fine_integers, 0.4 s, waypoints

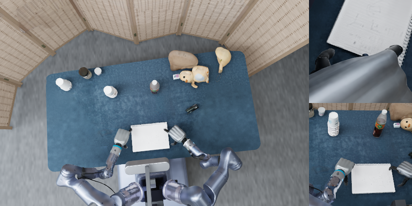R 292 -145 37, -12 45 -89, 93 37 7, 98, tips 19 61 142, 25 144 151, -9 77 98, -18 85 79, -40 99 85. L 294 149 50, -18 -21 -96, 95 -29 -11, 99, tips -18 65 132, -10 154 141, 9 86 83, 29 82 78, 45 94 67. Camera 323 -24 1411, 15 -2 -99, -8 -100 1
29167,-14481,3662,-15229,-22871,-4503,9800,1940,6118,14194,2540,14396,15091,-858,7698,9762,-1775,8511,7860,-4040,9864,8536,29357,14866,5031,24429,18349,-4155,9941,-1784,6527,13180,-1028,15415,14142,907,8615,8267,2919,8157,7840,4488,9406,6685

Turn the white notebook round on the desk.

31452,-13888,3723,-14491,-23551,-5133,9800,1940,6118,14194,2527,14374,15095,-857,7698,9760,-1774,8511,7858,-4039,9863,8533,27490,15455,4464,24150,19265,-4607,9766,-1785,6484,13199,-1040,15457,14134,907,8615,8266,2919,8157,7839,4488,9406,6686
